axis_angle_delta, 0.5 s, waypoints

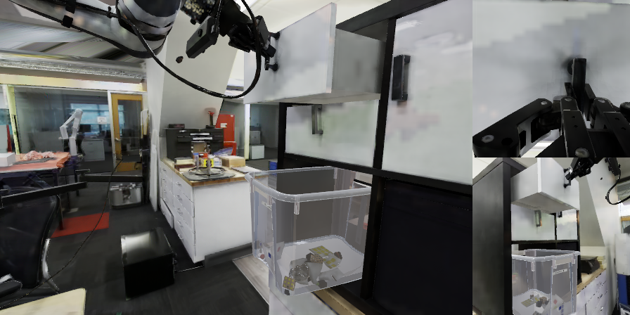R 588 23 677, 91 0 -42, 1 100 2, 14. Camera 234 -457 504, 48 87 -15, 88 -48 1

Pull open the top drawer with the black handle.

position: -2.5 0.0 0.1; rotation: -0.80 0.50 -0.34 1.4; gripper: 0.0
